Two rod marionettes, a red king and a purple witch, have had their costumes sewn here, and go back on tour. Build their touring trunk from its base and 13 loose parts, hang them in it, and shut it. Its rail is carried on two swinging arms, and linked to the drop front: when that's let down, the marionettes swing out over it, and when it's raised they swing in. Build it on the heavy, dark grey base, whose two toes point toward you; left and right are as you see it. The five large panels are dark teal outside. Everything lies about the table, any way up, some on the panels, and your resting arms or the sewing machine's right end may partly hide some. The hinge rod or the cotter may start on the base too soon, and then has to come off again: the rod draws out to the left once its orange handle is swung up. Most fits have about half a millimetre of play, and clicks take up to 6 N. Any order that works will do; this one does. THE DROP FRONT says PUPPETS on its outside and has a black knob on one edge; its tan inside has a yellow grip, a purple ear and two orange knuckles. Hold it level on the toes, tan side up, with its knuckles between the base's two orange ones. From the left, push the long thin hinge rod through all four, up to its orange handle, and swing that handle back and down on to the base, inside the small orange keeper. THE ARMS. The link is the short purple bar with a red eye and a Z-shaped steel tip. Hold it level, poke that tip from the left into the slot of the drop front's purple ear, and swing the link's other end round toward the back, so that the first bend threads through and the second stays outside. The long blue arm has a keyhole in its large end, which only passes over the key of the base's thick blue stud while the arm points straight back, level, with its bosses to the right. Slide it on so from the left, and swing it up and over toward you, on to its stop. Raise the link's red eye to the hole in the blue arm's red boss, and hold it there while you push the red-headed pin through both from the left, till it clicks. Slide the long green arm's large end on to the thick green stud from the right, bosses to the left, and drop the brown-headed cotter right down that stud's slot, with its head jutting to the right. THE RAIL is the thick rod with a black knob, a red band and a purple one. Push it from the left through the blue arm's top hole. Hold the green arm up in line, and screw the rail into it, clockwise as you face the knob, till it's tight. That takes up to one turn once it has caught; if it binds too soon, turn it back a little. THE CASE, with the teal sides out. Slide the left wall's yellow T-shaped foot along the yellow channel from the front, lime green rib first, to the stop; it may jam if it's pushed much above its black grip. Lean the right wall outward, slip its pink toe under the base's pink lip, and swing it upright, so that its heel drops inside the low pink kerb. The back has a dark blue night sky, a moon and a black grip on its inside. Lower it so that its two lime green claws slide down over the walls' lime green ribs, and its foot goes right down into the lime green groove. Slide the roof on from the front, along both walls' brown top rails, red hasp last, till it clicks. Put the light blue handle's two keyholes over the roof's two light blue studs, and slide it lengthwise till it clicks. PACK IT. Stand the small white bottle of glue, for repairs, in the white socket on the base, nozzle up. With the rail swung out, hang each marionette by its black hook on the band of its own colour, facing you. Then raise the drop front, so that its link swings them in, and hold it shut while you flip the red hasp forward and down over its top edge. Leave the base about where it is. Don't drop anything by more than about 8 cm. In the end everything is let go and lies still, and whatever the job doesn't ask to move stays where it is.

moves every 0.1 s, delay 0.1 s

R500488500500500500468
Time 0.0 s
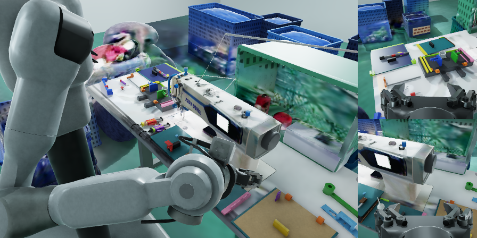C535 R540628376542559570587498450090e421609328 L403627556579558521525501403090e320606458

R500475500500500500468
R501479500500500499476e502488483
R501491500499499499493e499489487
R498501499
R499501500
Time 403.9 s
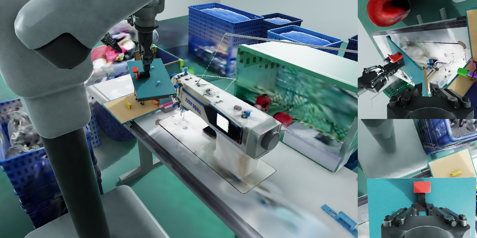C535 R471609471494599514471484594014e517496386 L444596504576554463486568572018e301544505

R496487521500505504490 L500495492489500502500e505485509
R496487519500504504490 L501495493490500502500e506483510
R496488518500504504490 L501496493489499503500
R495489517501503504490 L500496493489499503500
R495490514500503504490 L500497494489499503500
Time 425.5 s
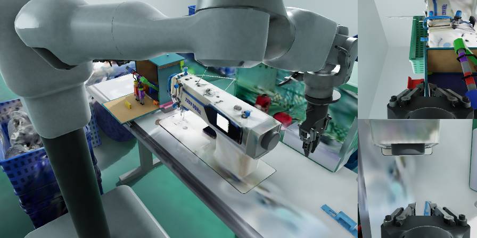C535 R592629389513599496580492559025e516524335 L461615535599500486500600500011e330546535

R522525483491505499500 L498500500
R521524484491505499500 L498500500
R519524486491505499500
R519522488491505499500 L498500501
R518522489492504499500 L498500500
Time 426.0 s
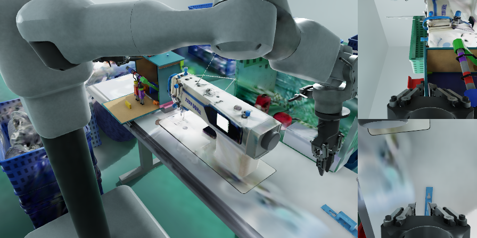C535 R603640381514597481585498553025e523526349 L460615535599500486500600500011e330545535

R517521491493503499500 L498500501
R515520491493503499500 L498500501
R514519493493503498500 L498500501
R513518495494503498500 L498500501
R512517496495502499500 L498500500
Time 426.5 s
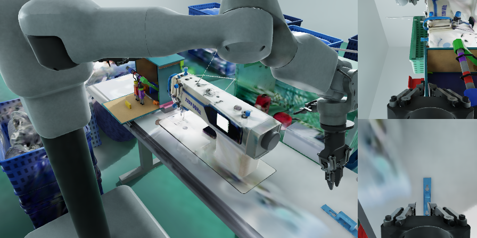C535 R611651376514593467588503547025e528535365 L459615536599500486500600500011e329545535

R511515496495502499500 L498500500
R510514496495501498500 L498500500
R508513497495501498500 L498500500
R505508498497501499500
R504507499498500499500 L499500500
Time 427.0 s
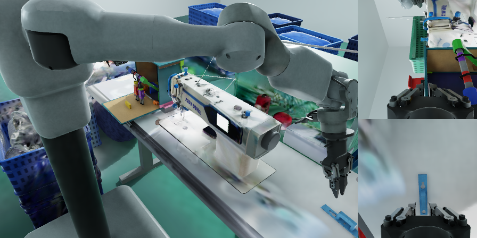C535 R616657375516590460589504545025e529543374 L458615536599500486500600500011e329545535

R504506498498500499500 L499500500
R504506498498500499500 L499500500
R504505499498499498500 L498500500
R503505499498499498500
R502505498498499498500 L498500501
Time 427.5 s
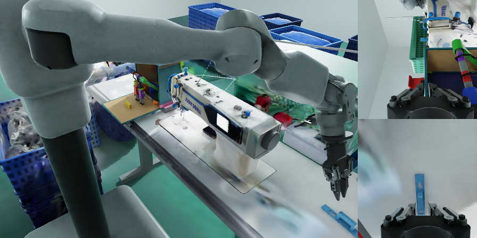C535 R618660375519589458589503546025e529546378 L457615536599500486500600500011e328545534

R503505498498498497500
R503504497498498497500 L498500501
R500503497
R500500496
R500500497
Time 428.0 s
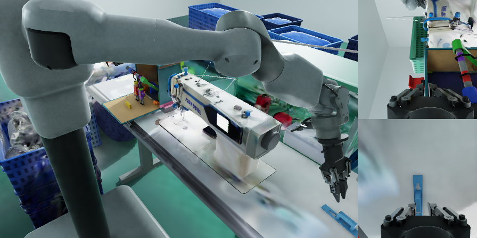C535 R619662375523587456588501548025e529547378 L457614536599500486500600500011e328545534

R501499497
R501499497
R501500497
R501500498
hold
hold
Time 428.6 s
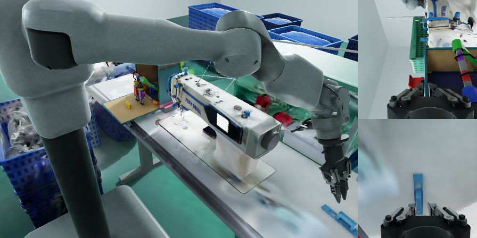C535 R619662374523587456588501548025e529547378 L457615536599500486500600500011e328545534

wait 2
R500509495
R500515491
R498518490501499501500
R499511495
R500509495
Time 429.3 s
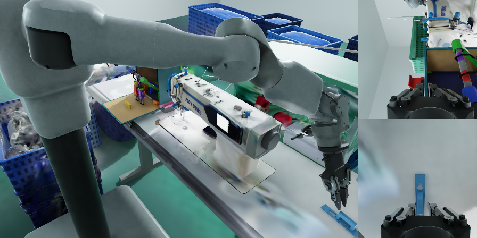C535 R619667371523587456587501549025e528550378 L457615536599500486500600500011e328545534

R502509496
R501510497
R501508499
R501507500
R501506500
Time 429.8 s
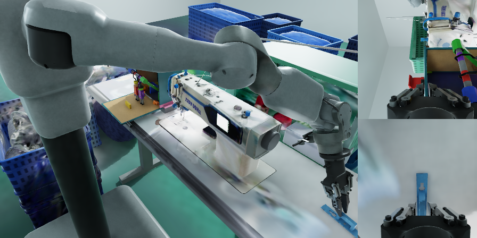C535 R620670368523587456587501548025e528554378 L457615536599500486500600500011e328545534

R501506500
R501506500
R501505500
R500503502
R500501503
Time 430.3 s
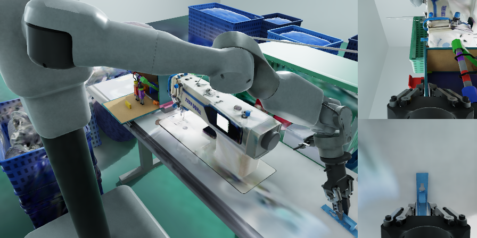C535 R621672367523587456587501548025e527557379 L457615536599500486500600500011e328545534

R499501503
R499501503
R499501502
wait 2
R500500501500500500494
R500500501500500500494
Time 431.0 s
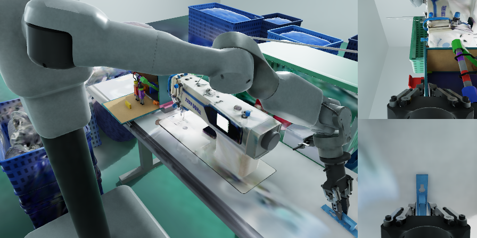C535 R621673368523587457587501549025e527557379 L457615536599500486500600500011e328545534

R500500500500500500488
R500500500500500500489
R500500500500500500490
R500500500500500500492
R500500500500500500493
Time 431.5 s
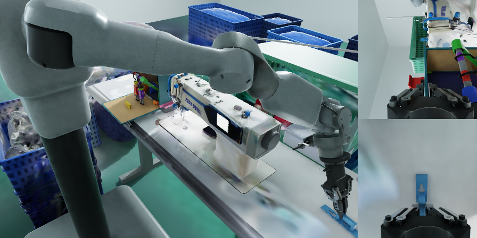C535 R621673368523587457587501549013e527557379 L457615536599500486500600500011e328545534

R500500500500500500495
R500500500500500500495
R500500500500500500504
hold
hold
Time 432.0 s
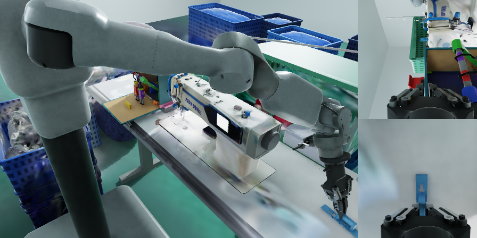C535 R621673368523587457587501549013e527557379 L457615536599500486500600500011e328545534

hold
R500492500 L498495501503503500513
R500485500 L496489502506505499513
R501479498 L496484506508505498510
R501479496 L497483505507505498500
